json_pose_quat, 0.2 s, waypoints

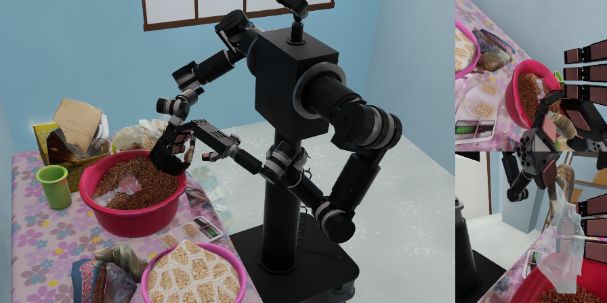R 490 -4 308, -14 89 44, 47 45 -76, 49, tips -28 90 163, -21 152 178, -30 161 143, -32 181 117. L 500 87 365, -12 -85 -51, -94 26 -21, 69, tips -25 -97 159, -16 -169 179, -20 -192 154, -21 -209 125. Base. Camera 1006 1441 1367, -35 -75 -56, -91 42 0
{"right": {"position": [0.490, -0.004, 0.308], "rotation": [0.831, -0.496, -0.186, -0.169], "gripper": 0.049, "thumb": [-0.028, 0.090, 0.163], "index": [-0.021, 0.152, 0.178], "middle": [-0.030, 0.161, 0.143], "ring": [-0.032, 0.181, 0.117]}, "left": {"position": [0.500, 0.087, 0.365], "rotation": [0.332, 0.484, -0.721, 0.368], "gripper": 0.069, "thumb": [-0.025, -0.097, 0.159], "index": [-0.016, -0.169, 0.179], "middle": [-0.020, -0.192, 0.154], "ring": [-0.021, -0.209, 0.125]}, "base": [0.000, 0.000, 0.000]}

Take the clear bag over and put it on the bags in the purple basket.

{"right": {"position": [0.489, 0.004, 0.308], "rotation": [0.836, -0.491, -0.186, -0.160], "gripper": 0.048, "thumb": [-0.028, 0.090, 0.162], "index": [-0.020, 0.153, 0.179], "middle": [-0.030, 0.162, 0.143]}, "left": {"position": [0.499, 0.044, 0.379], "rotation": [0.321, 0.470, -0.749, 0.340], "gripper": 0.064, "index": [-0.019, -0.164, 0.175], "middle": [-0.024, -0.186, 0.151], "ring": [-0.024, -0.204, 0.122]}, "base": [0.000, 0.000, 0.003]}
